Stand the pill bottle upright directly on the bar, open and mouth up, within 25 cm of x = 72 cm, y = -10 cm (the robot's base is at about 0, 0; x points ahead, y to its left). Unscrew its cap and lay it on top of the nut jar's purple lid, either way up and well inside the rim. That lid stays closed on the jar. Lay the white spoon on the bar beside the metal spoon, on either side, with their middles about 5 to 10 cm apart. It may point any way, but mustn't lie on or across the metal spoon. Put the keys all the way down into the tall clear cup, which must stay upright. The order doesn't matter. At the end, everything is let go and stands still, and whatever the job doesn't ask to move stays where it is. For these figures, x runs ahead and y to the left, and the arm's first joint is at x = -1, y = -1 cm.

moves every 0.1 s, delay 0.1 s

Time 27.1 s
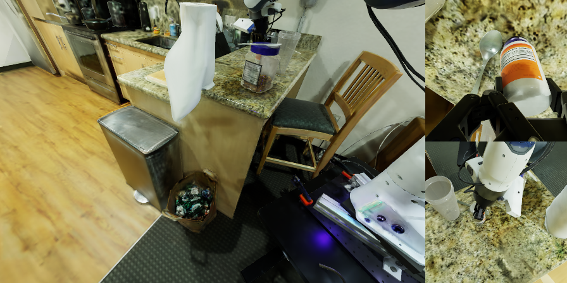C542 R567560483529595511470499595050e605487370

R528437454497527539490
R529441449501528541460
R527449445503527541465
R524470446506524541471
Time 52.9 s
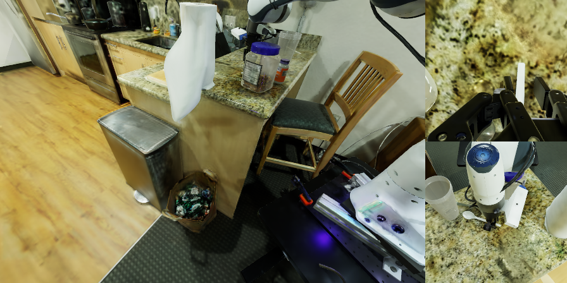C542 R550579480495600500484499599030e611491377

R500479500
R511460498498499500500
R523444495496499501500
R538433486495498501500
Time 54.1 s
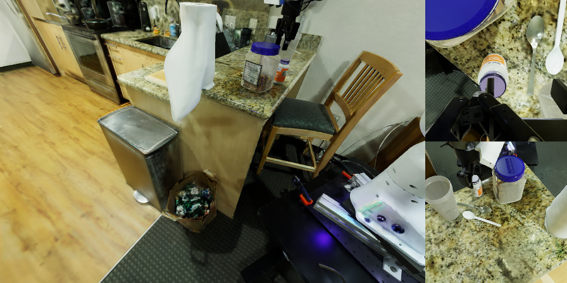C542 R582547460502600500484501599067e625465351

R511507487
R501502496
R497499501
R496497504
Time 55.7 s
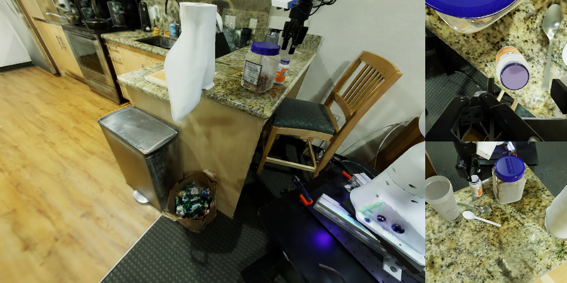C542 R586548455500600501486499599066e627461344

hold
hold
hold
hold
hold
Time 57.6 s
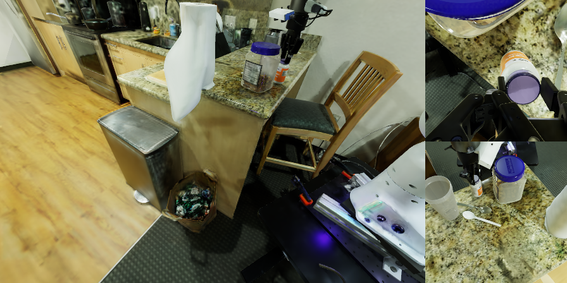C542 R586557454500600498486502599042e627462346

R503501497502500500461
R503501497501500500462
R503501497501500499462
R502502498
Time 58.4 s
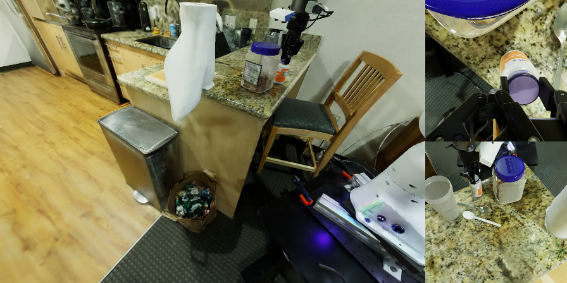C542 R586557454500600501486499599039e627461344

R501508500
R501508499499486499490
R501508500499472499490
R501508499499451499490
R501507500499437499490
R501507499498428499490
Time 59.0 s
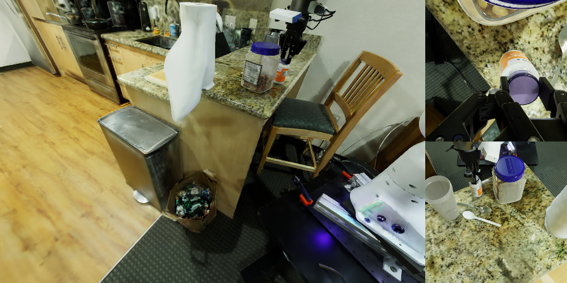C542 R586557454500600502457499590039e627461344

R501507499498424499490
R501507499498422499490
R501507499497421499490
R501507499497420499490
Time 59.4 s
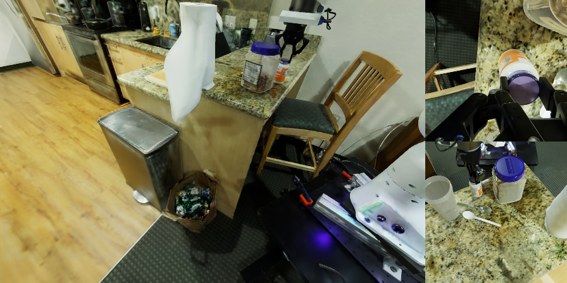C542 R586557454501600502407500537039e627461344

R501507499497420499490
R500507499497420499490
R499507499497420499490
R499507499497419499490
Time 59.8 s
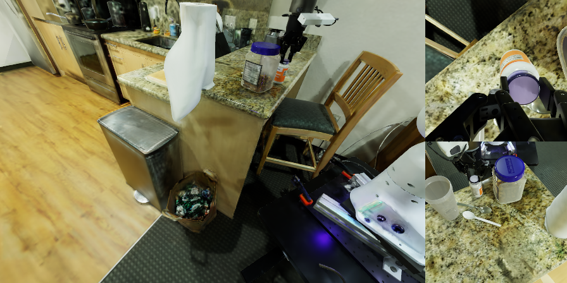C542 R587557454501600502409502459039e628461344

R499507499497422500490
R499507499497442500490
R499507499497445500490
R499507499498442500490
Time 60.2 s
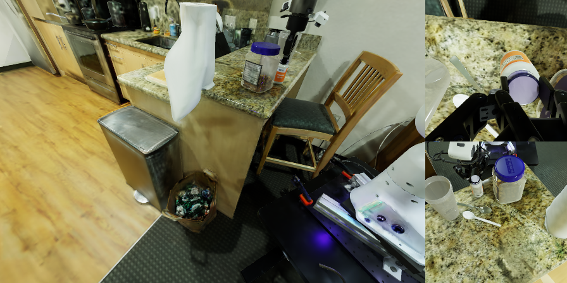C542 R586557454501600502457502410039e628461344

R499507499498448500490
R500507500498457500490
R500507500498473500490
R500507500498484500490
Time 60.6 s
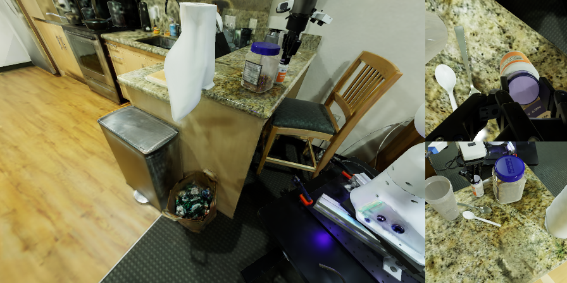C542 R586557454500600502504502400039e628461344

R500503500498492500490
R500499500498495500490
R500494500498497501490
R500488500498497501490
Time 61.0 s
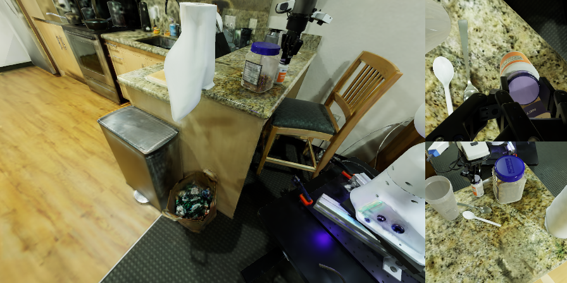C542 R586557454501600502512502401039e628461343

R500482500
R499476500
R498477502
R496479503
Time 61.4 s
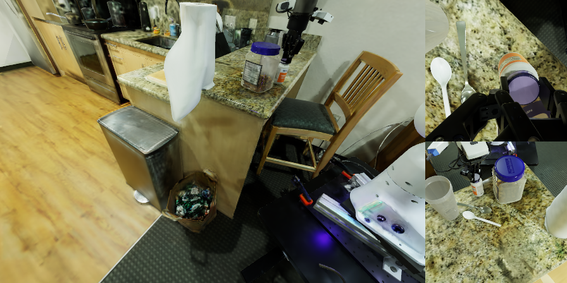C542 R587556453502600501513500401039e628461343

R496483503
R496486503
R496487503
R496487503
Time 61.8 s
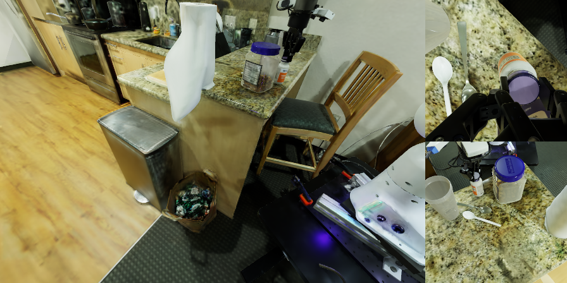C542 R587554453502600501514500401039e628461343

R496488503
R496492502
R497496502
R498500501
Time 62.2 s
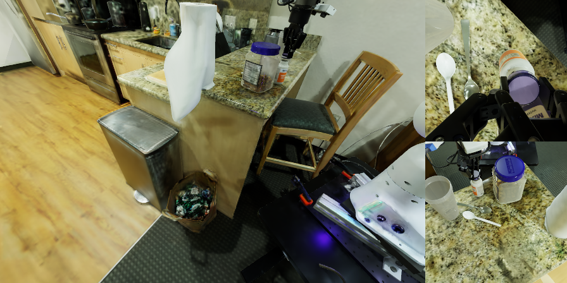C542 R587551453501600500515500401039e629461343

R498502501
R499503500
R499503501
R499503501
R499502501
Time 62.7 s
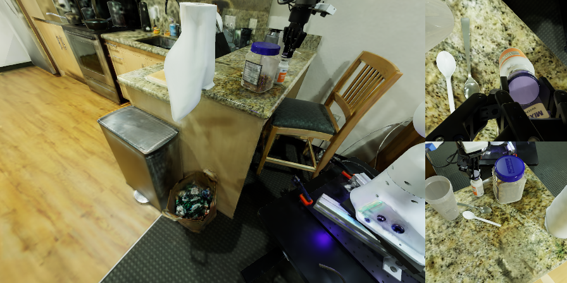C542 R586551453500600500515500401039e629461343

hold
hold
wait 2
R499487501
R499476500
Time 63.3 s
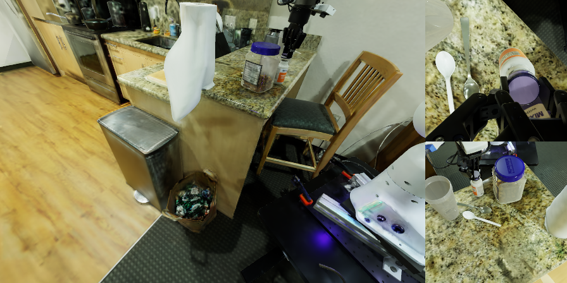C542 R586551453500600500515500401039e629461343

R492456495
R485441490
R468440479501501499490
R454445471
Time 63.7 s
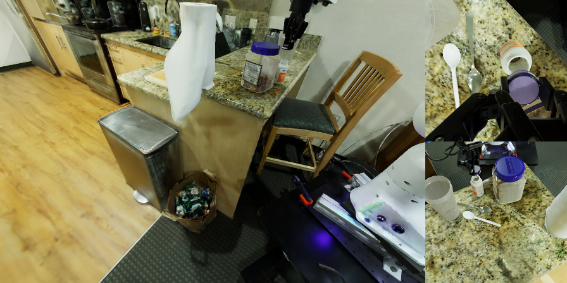C542 R583540453499600500515500401039e628461342

R441463463502501499490
R435479460501499499490
R442497463500497499490
R452510468499497498490
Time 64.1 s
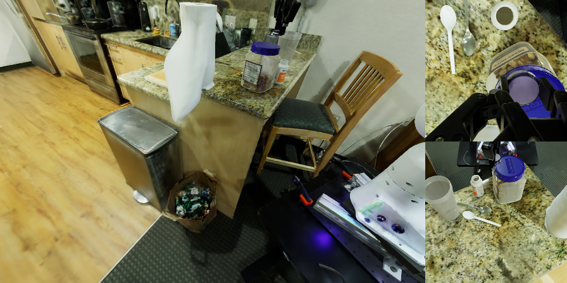C542 R565528444499600501519501402039e625460338

R472517480
R488523490
R499521498
R503517502
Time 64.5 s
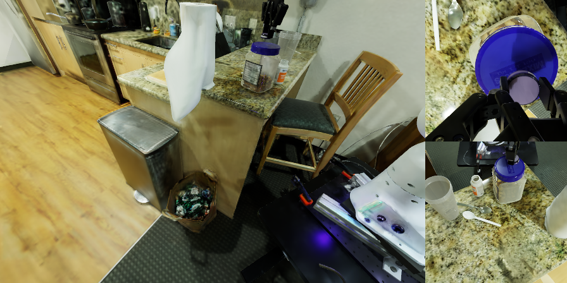C542 R555532437499600499522499403039e623460338

R503513503502502499490
R503511502503502499490
R504508502503502499490
R504507501503502498490
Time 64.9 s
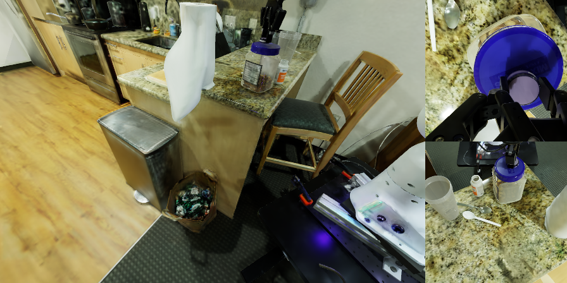C542 R554535437499600498523498403039e623460339

R504505501503502498524
R504504502503502498524
R504504502503502498524
R504504502503502498517
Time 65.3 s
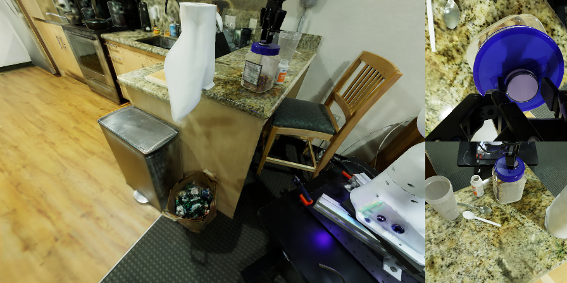C542 R554535437499600498522498403050e623460339

R504503501503502499508
R503502500
R503500499
R503498498
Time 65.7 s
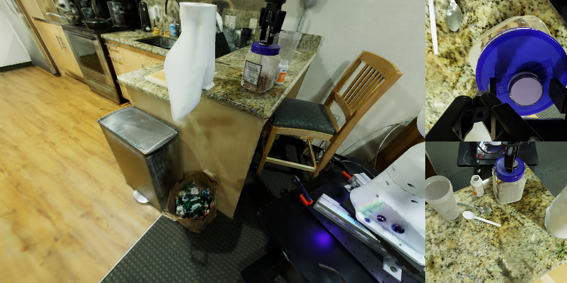C542 R555537438499600500521500402062e623460339

R503497498
R502498498
hold
hold
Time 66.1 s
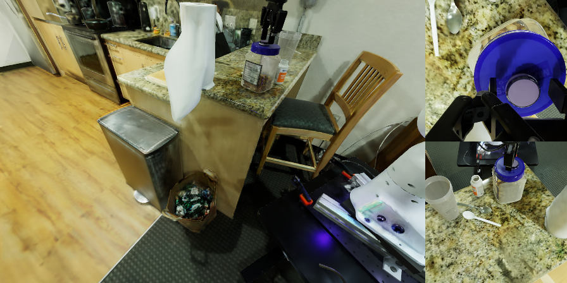C542 R556536437500600501521501402062e623460337

R499491500
R498481501
R504461492
R509445482
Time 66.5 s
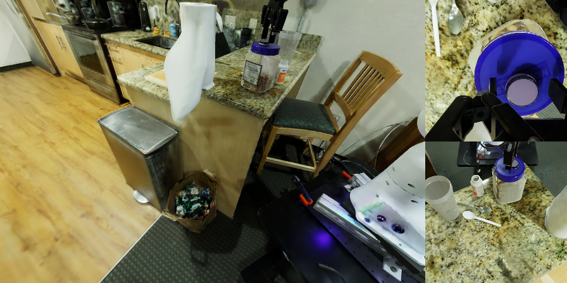C542 R556534437500600502520502402062e623459336

R512445475
R512452473497499501500
R508470480497498501500
R505485488496497501500
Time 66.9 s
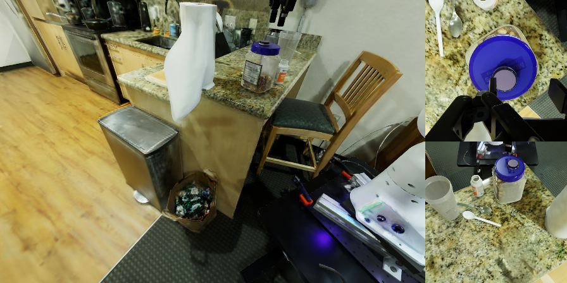C542 R559520432501600504518504402062e624458330

R501496494496497501500
R500501497495497501500
R499502497495497501500
R499502498495497501500
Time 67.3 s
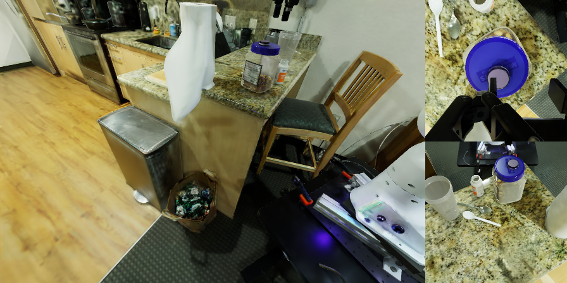C542 R560517430501600504519503402062e624457327

R498501499496498501500
R498499502498499501500
R498498503
R498497502
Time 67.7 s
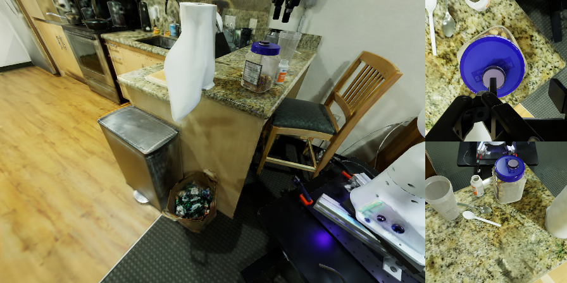C542 R560518429501600501520500402062e624457328

R498498501
hold
hold
hold
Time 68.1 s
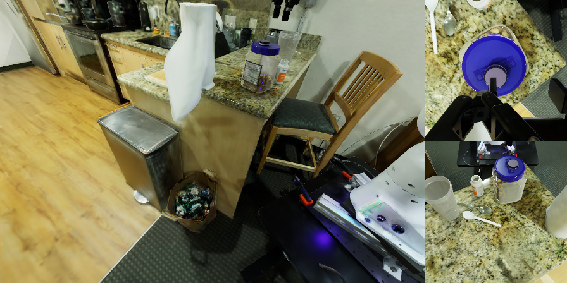C542 R560517430500600500521500402062e624458329

hold
hold
hold
hold
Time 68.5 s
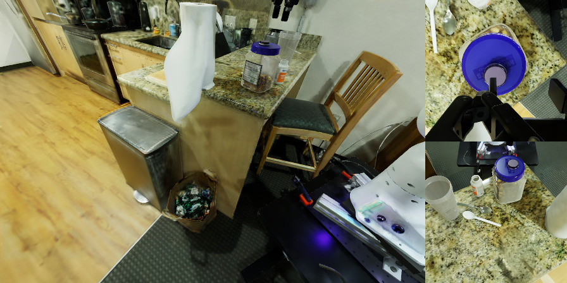C542 R560517430500600500521500402062e624458329

hold
hold
hold
hold
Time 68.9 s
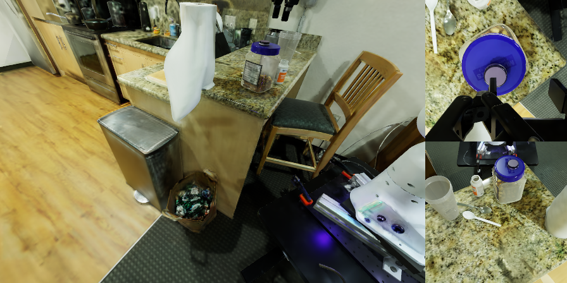C542 R560517430500600500521500402062e624458329

hold
hold
hold
hold
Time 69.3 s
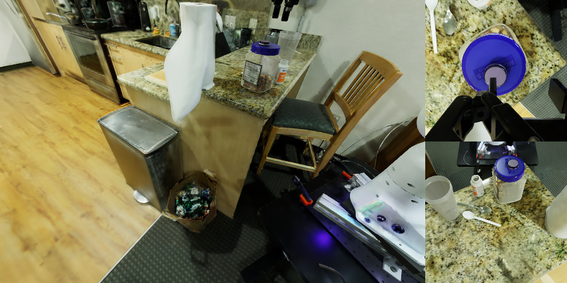C542 R560517430500600500521500402062e624458329

hold
hold
hold
hold
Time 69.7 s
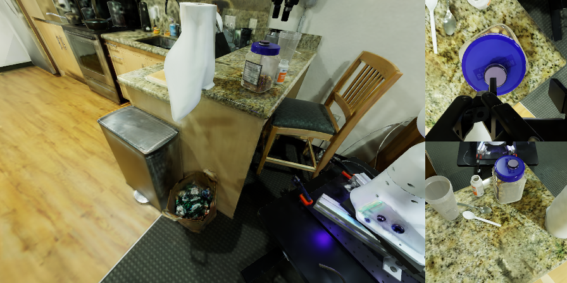C542 R560517430500600500521500402062e624458329

done
